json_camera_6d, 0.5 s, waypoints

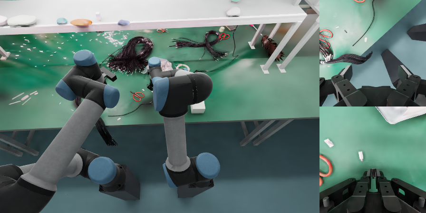R -28 -114 1263, 1 54 84, 99 -13 7, 8. L -280 -33 887, 3 53 85, 77 53 -36, 85. Camera 1049, -1 -53 -85
{"right": {"position": [-0.028, -0.114, 1.263], "rotation": [-0.152, -0.830, 0.536, 0.988, -0.135, 0.072], "gripper": 0.008}, "left": {"position": [-0.280, -0.033, 0.887], "rotation": [0.637, -0.664, 0.392, 0.771, 0.529, -0.355], "gripper": 0.085}}

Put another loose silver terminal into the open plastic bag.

{"right": {"position": [-0.029, -0.137, 1.230], "rotation": [-0.151, -0.834, 0.531, 0.988, -0.134, 0.072], "gripper": 0.000}, "left": {"position": [-0.280, -0.033, 0.887], "rotation": [0.637, -0.664, 0.392, 0.770, 0.529, -0.355], "gripper": 0.085}}
